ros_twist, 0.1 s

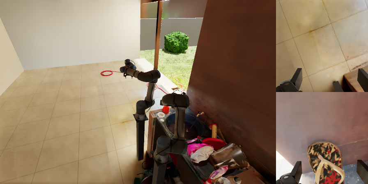R 655 245 150, 84 10 -54, -6 -96 -27, 87. L -7 815 342, 9 25 -96, 93 -37 -1, 88. Camera -475 -993 1208, 28 81 -51, 95 -32 0

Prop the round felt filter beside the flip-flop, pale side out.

right_twist: {linear: {x: -0.240, y: -0.106, z: 0.080}, angular: {x: 0.44, y: 1.00, z: -0.64}}
right_gripper: {position: 0.088}
left_twist: {linear: {x: 0.000, y: 0.000, z: 0.000}, angular: {x: 0.00, y: 0.00, z: 0.00}}
left_gripper: {position: 0.088}
